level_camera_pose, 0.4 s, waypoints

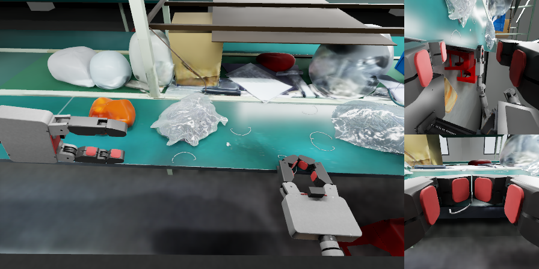R 350 582 442, 6 5 100, 100 1 -6, 2. L -258 463 401, 93 32 18, 32 -95 -1, 106. Base. Head 0 46. Camera 601, 0 72 69, 100 0 0
R587645360506505600600501494002 L435616350593532518532405499106 B500500500 E500500

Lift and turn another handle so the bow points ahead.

R581641359506506600600500494000
